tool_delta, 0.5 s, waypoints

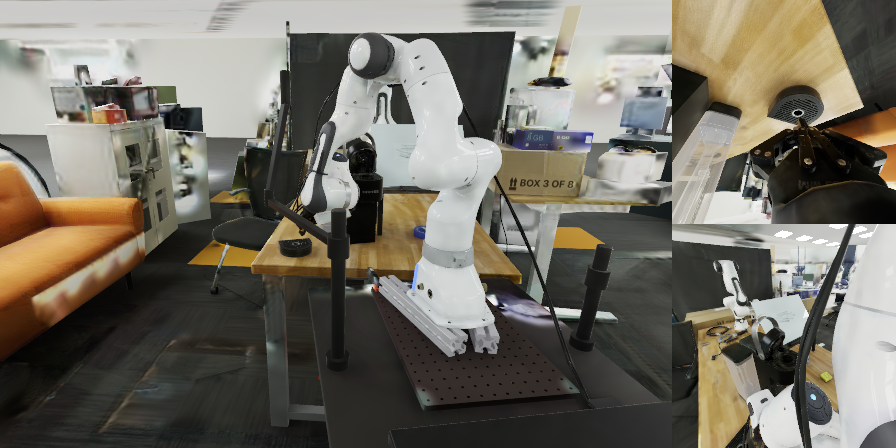R -119 468 1312, -36 85 39, -74 -1 -67, 0. Camera 556, 0 32 95, 100 0 0

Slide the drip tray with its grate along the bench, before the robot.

R490501553501499499501
